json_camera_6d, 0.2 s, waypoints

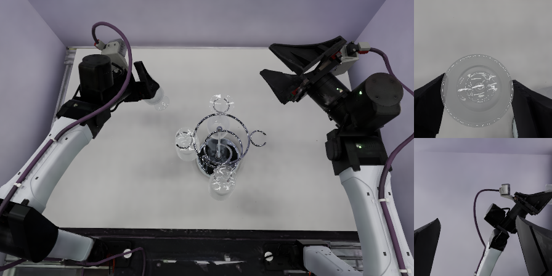R 134 -153 504, -62 -75 22, 2 27 96, 86. L -185 -158 749, 34 -56 76, 91 1 -41, 68. Camera 850, -1 -35 -94
{"right": {"position": [0.134, -0.153, 0.504], "rotation": [0.784, -0.602, 0.153, 0.016, 0.266, 0.964], "gripper": 0.086}, "left": {"position": [-0.185, -0.158, 0.749], "rotation": [-0.217, -0.832, -0.511, 0.913, 0.012, -0.407], "gripper": 0.068}}

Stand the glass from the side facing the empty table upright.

{"right": {"position": [0.132, -0.147, 0.534], "rotation": [0.775, -0.591, 0.224, 0.011, 0.366, 0.930], "gripper": 0.086}, "left": {"position": [-0.207, -0.165, 0.786], "rotation": [0.018, -0.818, -0.574, 0.971, 0.152, -0.186], "gripper": 0.050}}
